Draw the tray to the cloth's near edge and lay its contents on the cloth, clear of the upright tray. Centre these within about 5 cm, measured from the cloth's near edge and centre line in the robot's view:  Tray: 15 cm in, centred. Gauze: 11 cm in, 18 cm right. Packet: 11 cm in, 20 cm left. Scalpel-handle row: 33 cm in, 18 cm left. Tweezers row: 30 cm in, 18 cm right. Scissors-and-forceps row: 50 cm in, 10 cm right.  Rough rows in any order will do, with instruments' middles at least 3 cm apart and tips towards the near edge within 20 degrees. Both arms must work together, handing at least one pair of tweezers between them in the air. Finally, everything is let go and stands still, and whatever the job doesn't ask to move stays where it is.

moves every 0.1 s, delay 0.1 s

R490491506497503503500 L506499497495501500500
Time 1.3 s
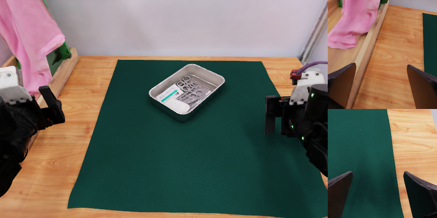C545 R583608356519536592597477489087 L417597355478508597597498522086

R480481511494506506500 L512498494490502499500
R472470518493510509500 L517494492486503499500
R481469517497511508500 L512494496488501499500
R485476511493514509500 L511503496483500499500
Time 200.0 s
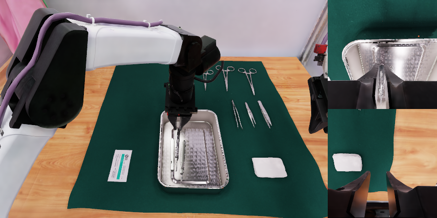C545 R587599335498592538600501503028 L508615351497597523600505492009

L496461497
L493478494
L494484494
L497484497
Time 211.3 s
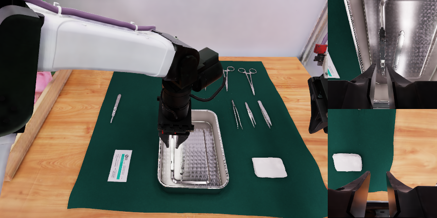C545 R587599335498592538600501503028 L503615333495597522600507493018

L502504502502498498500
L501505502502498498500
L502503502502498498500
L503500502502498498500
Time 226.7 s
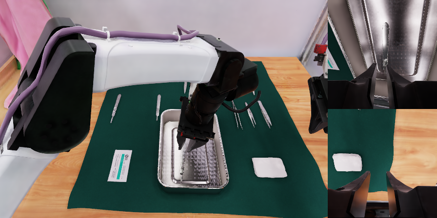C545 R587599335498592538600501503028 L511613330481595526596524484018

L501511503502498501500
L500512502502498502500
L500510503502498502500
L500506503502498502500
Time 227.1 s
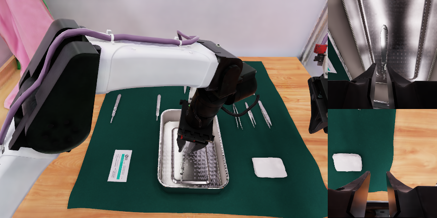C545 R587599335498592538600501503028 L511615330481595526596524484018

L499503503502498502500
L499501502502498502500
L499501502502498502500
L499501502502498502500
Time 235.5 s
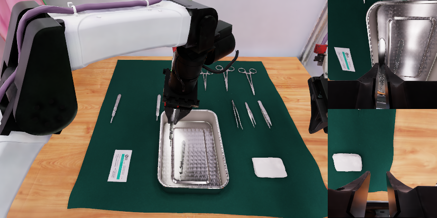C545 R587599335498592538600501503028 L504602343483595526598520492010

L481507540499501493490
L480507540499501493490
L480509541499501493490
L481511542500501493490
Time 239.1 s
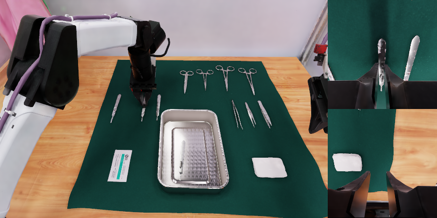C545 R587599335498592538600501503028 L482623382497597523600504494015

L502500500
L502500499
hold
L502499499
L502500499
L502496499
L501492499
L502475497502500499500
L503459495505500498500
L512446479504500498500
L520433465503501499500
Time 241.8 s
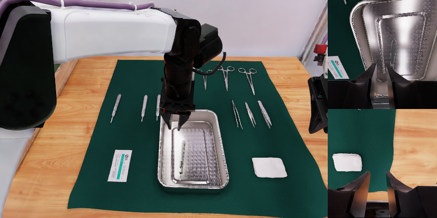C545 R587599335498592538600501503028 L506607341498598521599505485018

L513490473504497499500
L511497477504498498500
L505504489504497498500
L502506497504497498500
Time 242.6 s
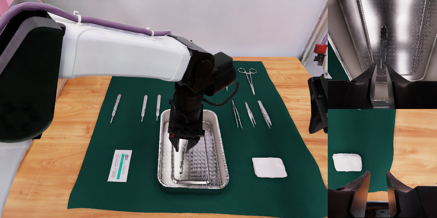C545 R587599335498592538600501503028 L510615331497598520599506485018

L500497504504498499500
L499499502503498500500
L499498502503498500500
L499500502503499500500
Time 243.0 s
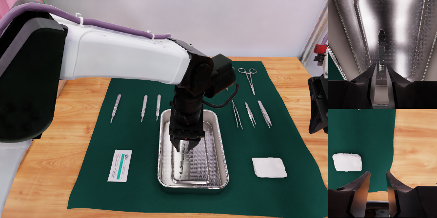C545 R587599335498592538600501503028 L510617332498598522599505486018

L498501501503499500500
L498499501
L498496502
L499493502
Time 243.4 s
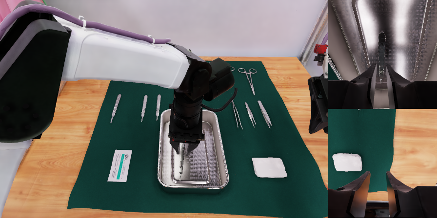C545 R587599335498592538600501503028 L510619332499598522599504486018

L499492502
L498492501
L497492501
L498492501
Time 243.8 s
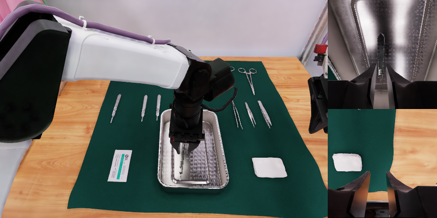C545 R587599335498592538600501503028 L511619332499597523599504486018

L498492500
L499492499
L499493498
L500493499
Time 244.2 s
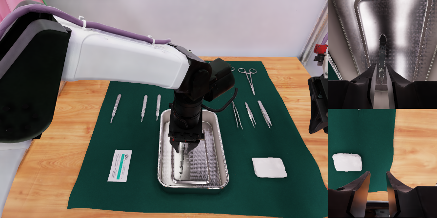C545 R587599335498592538600501503028 L510619332498597524599505487018

L500495500
L500498500
hold
hold
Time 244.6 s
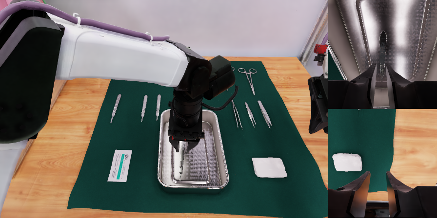C545 R587599335498592538600501503028 L510617332498597525599505487018

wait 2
L501505501
L502509501
L502509501
L502512501
L501515501
L501515500
L500517499
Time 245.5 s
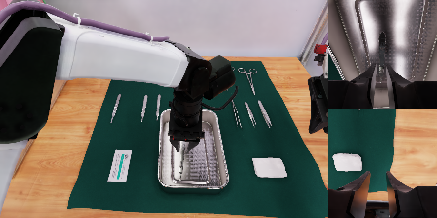C545 R587599335498592538600501503028 L510618332499597525599504487018

L500518500
L500519500
L500520499
L500519499
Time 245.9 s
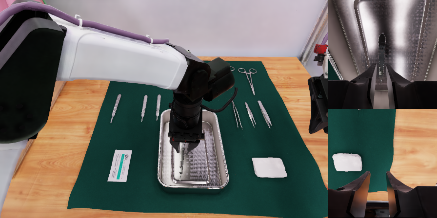C545 R587599335498592538600501503028 L510619332499597525599504487018

L499518499
L499517499
L499516499
L499515499
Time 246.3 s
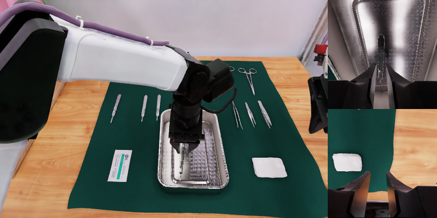C545 R587599335498592538600501503028 L511620332500597526599503487018

L499513499
L499508499
L499503499
L499502499
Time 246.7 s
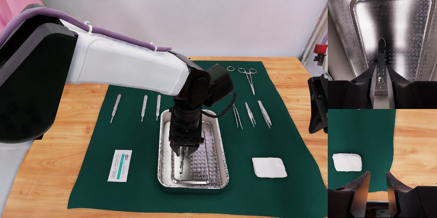C545 R587599335498592538600501503028 L511623332499597525599504487018

L499503499
L499502499
L499502499
L499502499
L499502499
L499502499
L499502499
L499502499
L499502499499499501482
L499502499499499501482
L497502499499500502489
L497502499499500502491
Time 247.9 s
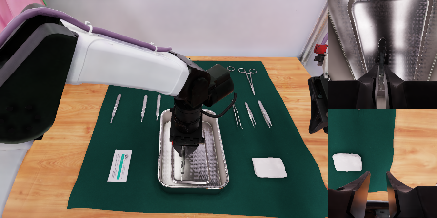C545 R587599335498592538600501503028 L511623332500597525599504487010

L497502499499500502491
L497502499499500502491
L497500499
L497497499
L497491499
L497485499
L498471500
L499457500
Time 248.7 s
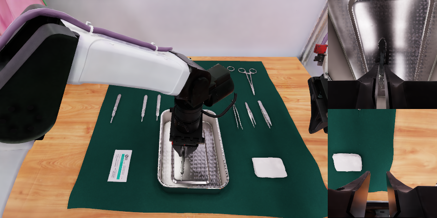C545 R587599335498592538600501503028 L510623332498597524599505487010

L503442503
L506431505503500496491
L505442504503500496491
L502456502503500496491
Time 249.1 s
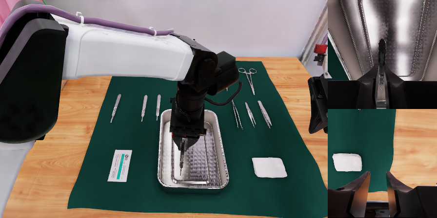C545 R587599335498592538600501503028 L510615332495597522599508487010

L500468500503500496491
L502471502503500496491
L504471503504500494491
L506471504504500494491
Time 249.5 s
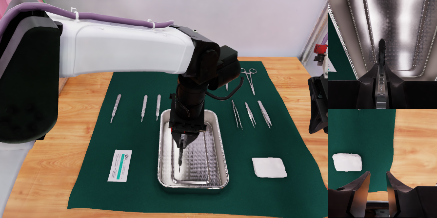C545 R587599335498592538600501503028 L509611331493598520599510487010

L507472505505500493491
L507474505504500494491
L505482504503500495491
L503493502
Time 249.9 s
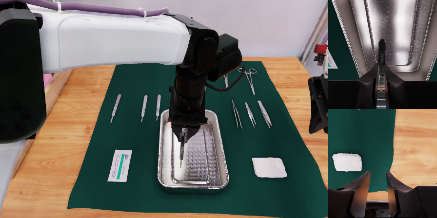C545 R587599335498592538600501503028 L510606332496597523599507487010

L500503500
L499507500
L499507500
L499507500
L499507499
L500507499
L500507499
L499507499
L499507499
L499506499
L490506511499499501491
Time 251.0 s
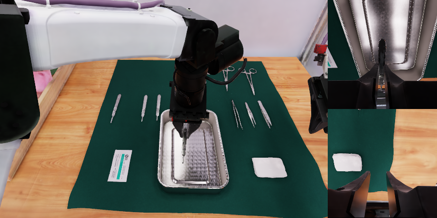C545 R587599335498592538600501503028 L511602332499597525599504487010

L480505522
L473503532500498501491
L476501529
L477498530
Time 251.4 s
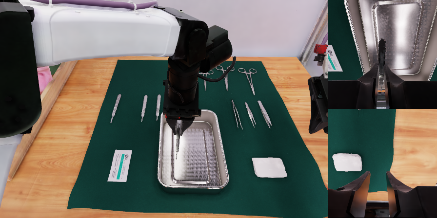C545 R587599335498592538600501503028 L506604338497597524599506491010

L478498528
L474498532500502499491
L479498526
L477498529
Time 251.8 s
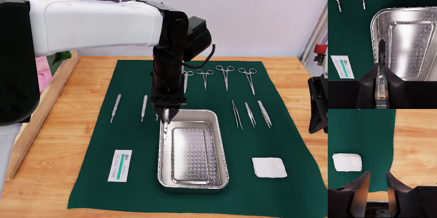C545 R587599335498592538600501503028 L498604347496597524600506493010

L478498529
L476498534500502498491
L482496529
L482493533501501497491
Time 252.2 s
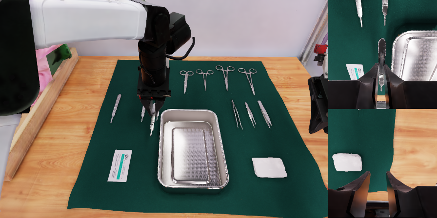C545 R587599335498592538600501503028 L490606355494597522600507494010

L484492534502503497491
L481493538502503497491
L475501538501502498491
L472508537
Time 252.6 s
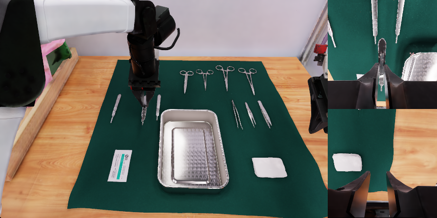C545 R587599335498592538600501503028 L484607364495597523600506496010

L478509532501503498491
L483514530502504497491
L489514529503504497491
L491513529504504496491
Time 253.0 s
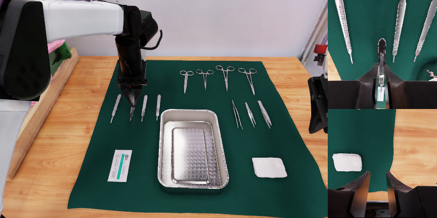C545 R587599335498592538600501503028 L475612371493598520600508497010

L493513526503503497491
L495509523504503496491
L497505521504503496491
L499501519504503496491
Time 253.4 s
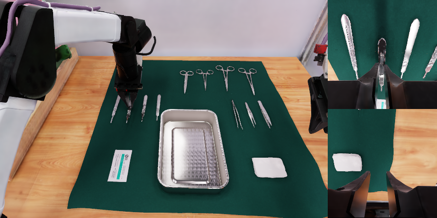C545 R587599335498592538600501503028 L471620376493598520600508496010

L499501516504502497491
L499502515503502497491
L500498513503502497491
L501498511503502497491
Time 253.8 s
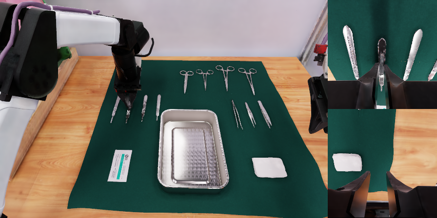C545 R587599335498592538600501503028 L470623379494598521600507496010

L501499510503502497491
L502502509503502497491
L501502508502502498491
L500502506
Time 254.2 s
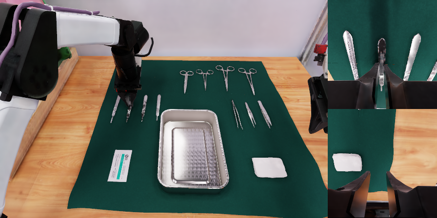C545 R587599335498592538600501503028 L471623381495597523600506495010

L499502503
L499501503
L499501503
L499501503
L499501503
L499501502
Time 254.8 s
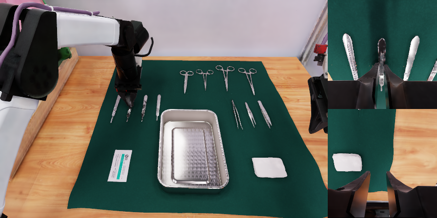C545 R587599335498592538600501503028 L471623381496597523600505494010

L500501502
hold
hold
L500501500500499500514
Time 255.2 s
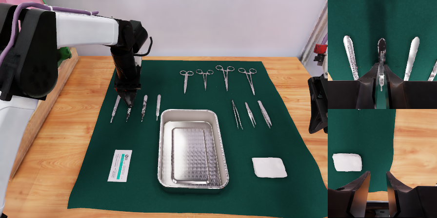C545 R587599335498592538600501503028 L471623382497597524600505494010

L500501500500499500511
L500501500500499500510
L502501499
L502501499
